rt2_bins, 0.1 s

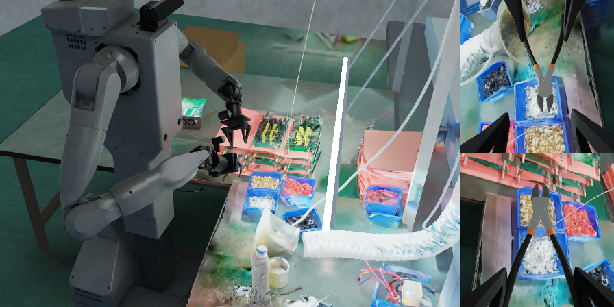R 365 10 234, 24 73 -64, 91 7 42, 59. L 346 131 270, 36 -68 -64, -90 -8 -43, 55. Camera 881 -1455 1362, -28 78 -56, 94 34 0

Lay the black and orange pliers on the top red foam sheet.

0 128 128 128 127 127 127 156 129 124 124 128 128 128 100
